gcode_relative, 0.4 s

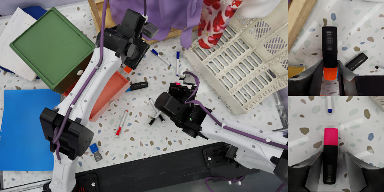R 263 -164 21, 70 -24 -67, -33 -94 -1, 46. L 410 -13 73, 24 -25 -94, -73 -68 0, 26. Camera 147 -4 758, 18 -3 -98, -21 -98 0

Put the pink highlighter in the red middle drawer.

T1 G91 G1 X-0.8 Y0.0 Z-0.2 A-0.1 B0.1 C0.0 S45.2
T2 G91 G1 X-1.6 Y2.2 Z25.2 A-0.7 B-0.9 C-2.1 S0.0
